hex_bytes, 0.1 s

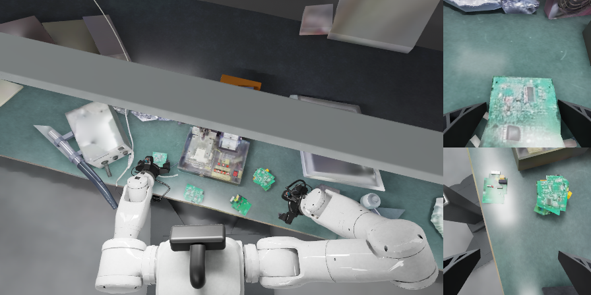R 270 1156 145, -26 95 16, 52 0 86, 89. L -291 1322 372, 11 73 68, 99 -7 -9, 90. Camera 1344, 1 95 31, 100 -1 0

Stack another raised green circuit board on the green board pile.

8008008008008008000008008008008128027EE517
